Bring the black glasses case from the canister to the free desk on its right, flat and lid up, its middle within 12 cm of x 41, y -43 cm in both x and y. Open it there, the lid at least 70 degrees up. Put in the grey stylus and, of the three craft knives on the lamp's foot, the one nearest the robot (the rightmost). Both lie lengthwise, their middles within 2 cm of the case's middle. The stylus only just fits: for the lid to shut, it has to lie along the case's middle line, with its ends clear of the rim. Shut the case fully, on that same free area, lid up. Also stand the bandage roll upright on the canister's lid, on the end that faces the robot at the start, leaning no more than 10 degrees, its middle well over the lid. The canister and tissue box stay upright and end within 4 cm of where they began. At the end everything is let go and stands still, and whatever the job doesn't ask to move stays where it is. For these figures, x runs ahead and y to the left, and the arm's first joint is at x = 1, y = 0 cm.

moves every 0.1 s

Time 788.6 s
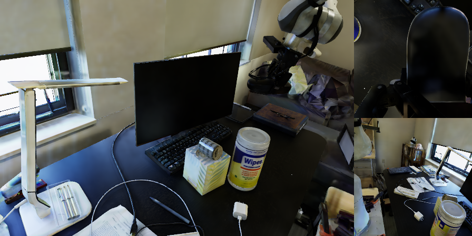C529 R595584465475596511502489599071e617479345

R500503503
hold
R498498500
R498498499
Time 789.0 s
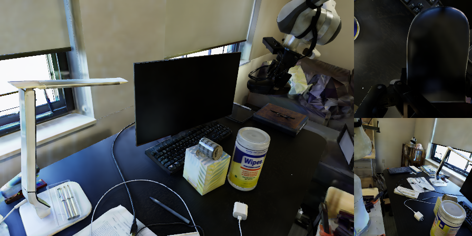C529 R596586466475596511502490599071e616480347

R499498498
R499499498
R500499498
R500499498
R500499498
R500499498
R500499498
R501504497499501501490e500500501
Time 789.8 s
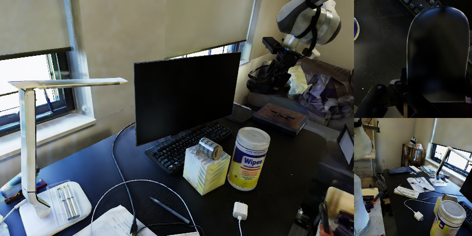C529 R595585466475596511502490599071e616480347

R502518495495501503490e498504509
R505538491491501504490e493511522
R511563488486500506490e487521537
R516585487484500506490e478532551
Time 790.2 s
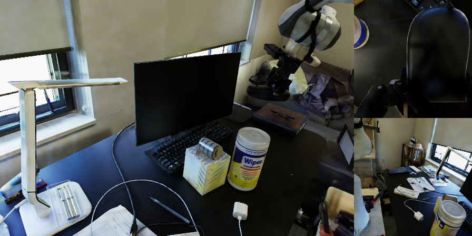C529 R596594461468595502504499600071e615482351

R519599488483500506490e468543561
R522602491484499504490e457555565
R526599497487498502490e447565563
R530589505493496500490e438574557
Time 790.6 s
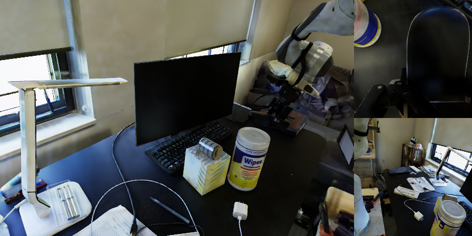C529 R601622455458590487504516599071e606494366

R532575515499493497490e432580547
R532558526505489493490e428584535
R527539537511485490490e427585523
R517522546515480488490e429584511
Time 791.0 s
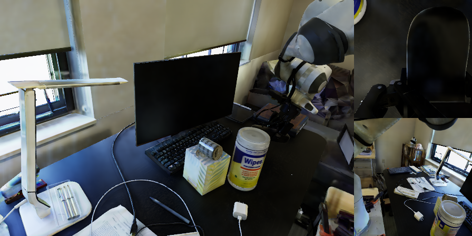C529 R608637458457589488499514599071e591511376

R505507550518476487490e434581501
R494497549518474486490e441575494
R487491544517474486490e450566490
R486490536514477487490e461555489
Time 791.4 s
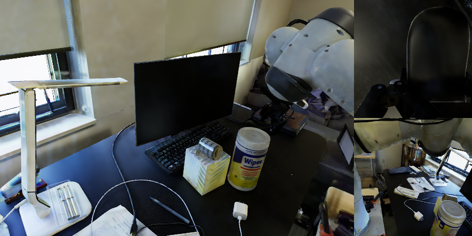C529 R603637472464593497476494597071e574531376

R491492526510482489490e473542491
R500495516506489491490e484528495
R507496510503494492490
R510496507502497494490
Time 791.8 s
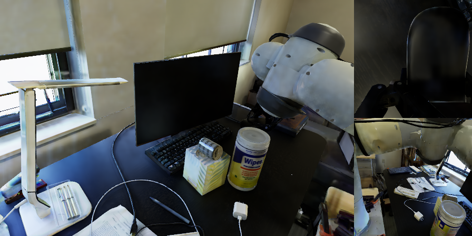C529 R600637476468595499466490593071e569539374

R509494507502498495490
R507493507502499495490
R506493506501499495490
R505494505501499496490
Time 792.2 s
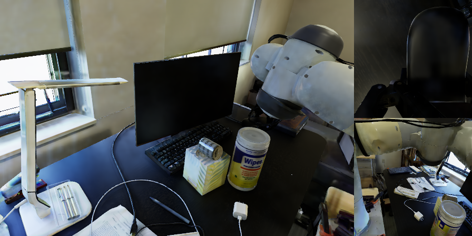C529 R602635477470595500464489593071e569540374

R503497502500499497490
hold
hold
R501501498
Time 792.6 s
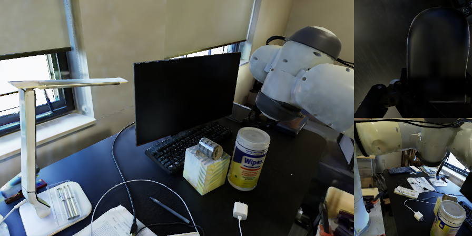C529 R602635478472596500463489592071e568541374

hold
hold
hold
hold
hold
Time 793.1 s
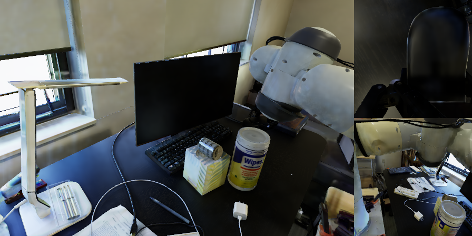C529 R602635477473596499463490592071e568541374

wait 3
R499507501
R498516501
R499531501
R499544501
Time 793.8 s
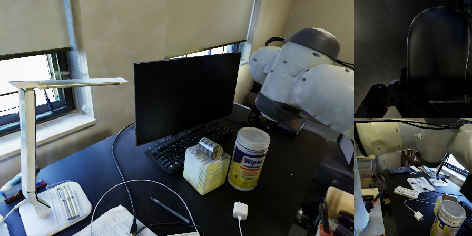C529 R602638476472596498463492592071e568542374

R502548504
R504547508503501500490
R505539510504501499490
R504531512504500500490
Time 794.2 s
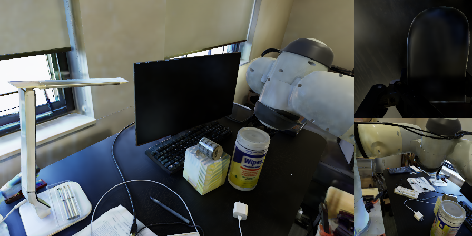C529 R601650474472596496464493593071e568547375

R503523512504500500490
R503518512504500500490
R503514512505500500490e507500506
R503511511505501500490e506499505
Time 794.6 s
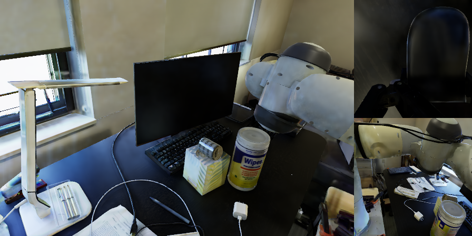C529 R602653475473596496463493593071e569549376

R503508510504501501490
R502505508504500501490
R502503508503500501518
R502503508503500501518
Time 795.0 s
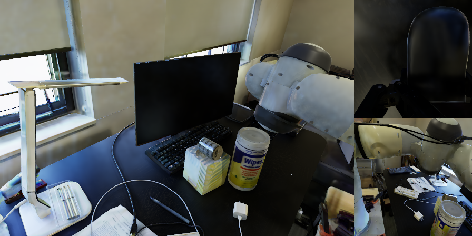C529 R602655476474597498464493593074e569549376

R501503507503500502518
R500502504502500502511
R500501502
hold
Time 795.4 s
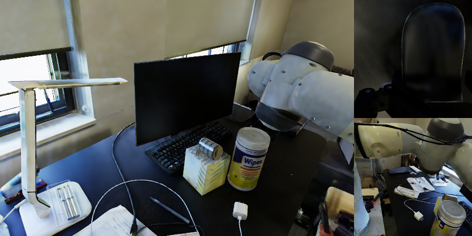C529 R603655478473596499464490593089e571549377

hold
R499501499
R499502499
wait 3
R501499499498500501500
R501497498495500502500
R500493497489500507500
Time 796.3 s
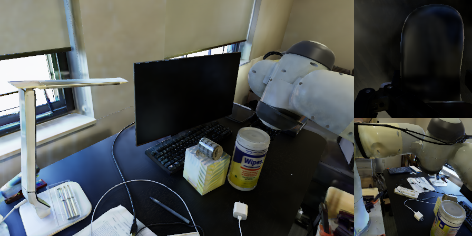C529 R602655478471596499464490593089e572548378

R498489495482500511500
R500486495478500512500
R501485496477501512500
R501487496481501509500
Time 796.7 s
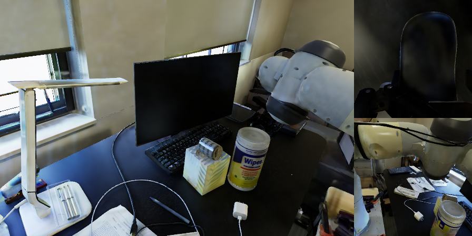C529 R602652478460590485463499593089e582548385

R499491495484501506500
R497496493488500502500
R495499492490500500500
R496501490491500499500
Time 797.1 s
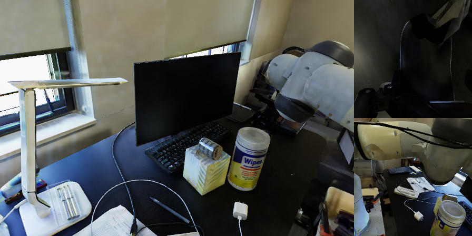C529 R602649479455587480463502593089e589549388

R497502490492500498500
R499503489492501498500
R500503492494501498500
R502504494496501499500
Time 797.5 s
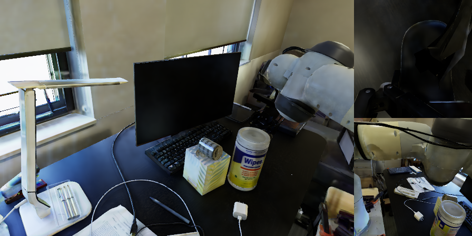C529 R600649477456586476464508593089e589549389

R503504497
R503503498
R502501500
hold
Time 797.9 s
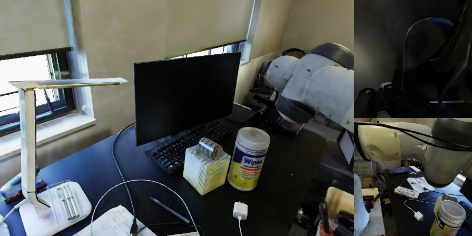C529 R601650476456586474464509593089e590550389

hold
hold
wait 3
R502498499
R503498497
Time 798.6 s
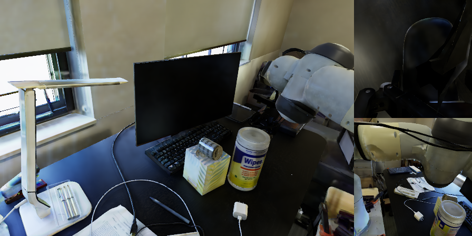C529 R601650476456586474464509593089e590550389

R503498497
R502498496
R502499496
R501499496
R501499496
R501499496
R501499497500500500467
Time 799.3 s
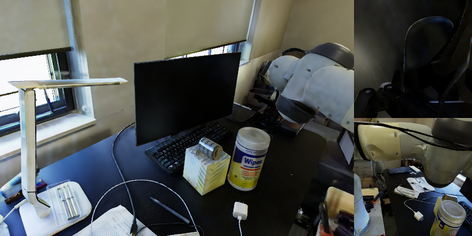C529 R602650476456586474464510593087e590550389

R500499497500499500467
R499499498501499500470
R499499498501499500479
R498499499501499500485
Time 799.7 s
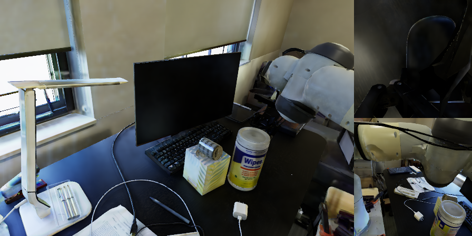C529 R602650475456586474464510593071e590550389

R499499500501499500485
R499499501501499500485
hold
hold
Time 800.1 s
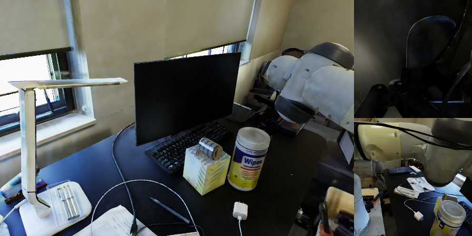C529 R602650475457586474463510593071e589550389

hold
hold
R500499502504501502490
R501498502508501503490
R500496502516501506490
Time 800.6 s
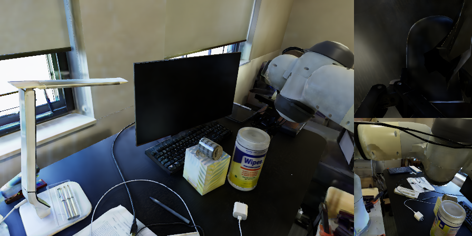C529 R602649475456586475462508592071e588549388

R498494502522501509490
R497492501526502511490
R497490500528503512490
R497489499529503512490
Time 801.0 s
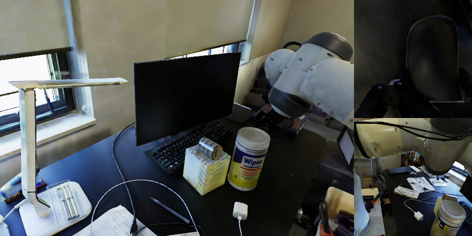C529 R603647476448585496461481590071e581543384

R498489499530503512490
R498488498530503513490
R498488498530503513490
R499487498530503513490
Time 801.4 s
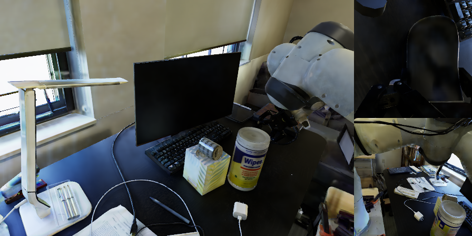C529 R603645474439578516465456583071e578537380

R500486499530503512490
R500486499530503512490
R500485500530503512490
R501485500530503513490
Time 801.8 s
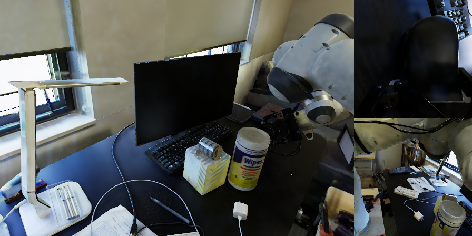C529 R603643472432564536471432567071e578532379

R502484500530502513490
R505484500530502514490
R506484500531502513490
R508485501530502513490
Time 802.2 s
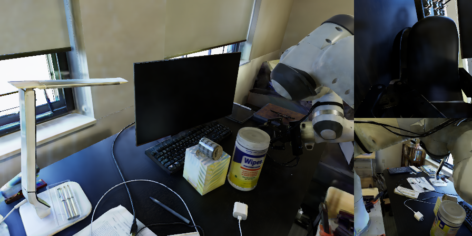C529 R602641469424540552482411543071e582532382

R509485502529503512490
R510488504524503510490
R511490505519503507490
R512494507512502504490
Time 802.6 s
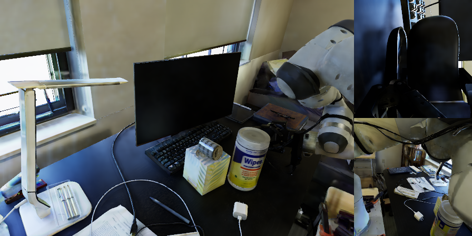C529 R601638468422522558491403523071e587534385

R511496507508502502490
R511497508505502502490
R511498508504502501490
R511499508504502501518
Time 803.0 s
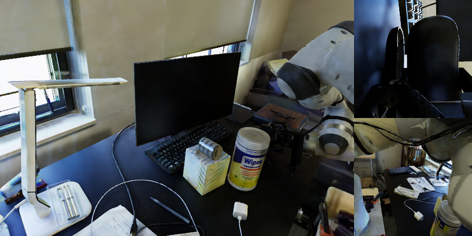C529 R601637468422519559491403521071e588534386

R511499508504502501518
R511500507503502501518
R508502506502501501510
R504502505
